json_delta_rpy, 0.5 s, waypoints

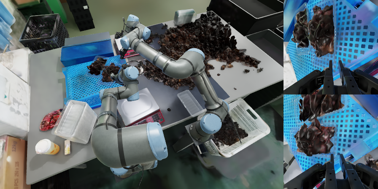R 745 53 254, -14 44 -89, 69 -60 -41, 16. L 540 174 239, 54 31 -78, -52 -60 -60, 16. Camera -90 207 1055, 47 -19 -86, -37 -93 0

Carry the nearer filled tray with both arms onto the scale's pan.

{"right": {"position": {"x": 17.6, "y": 16.9, "z": -16.2}, "rotation": {"roll": -0.1, "pitch": 0.2, "yaw": 0.0}}, "left": {"position": {"x": 2.5, "y": 2.6, "z": -7.1}, "rotation": {"roll": 0.0, "pitch": 0.2, "yaw": -0.1}}}
